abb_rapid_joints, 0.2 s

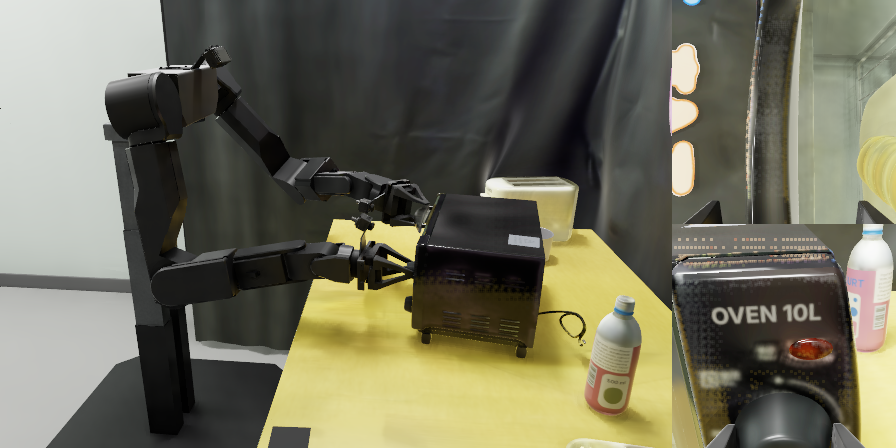R joints -11 10 3 -91 -10 -14 10, 543 -291 142, 98 -19 1, -18 -98 -4, 35. L joints 41 -7 -48 77 -52 -16 -1, 574 -97 192, 70 -71 -8, -11 1 -99, 50. Camera 504 -1269 589, -10 93 -34, 99 10 0
T_ROB_R: MoveAbsJ [-10.6,9.6,2.6,-90.6,-10.0,-13.5,10.0], vmax, fine, tool0;
T_ROB_R: g_MoveTo 35.2;
T_ROB_L: MoveAbsJ [41.0,-7.4,-48.3,77.4,-51.6,-15.8,-1.1], vmax, fine, tool0;
T_ROB_L: g_MoveTo 50.1;

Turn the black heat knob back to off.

T_ROB_R: MoveAbsJ [-10.8,14.5,8.4,-89.8,5.0,-14.9,13.5], vmax, fine, tool0;
T_ROB_R: g_MoveTo 30.4;
T_ROB_L: g_MoveTo 49.7;
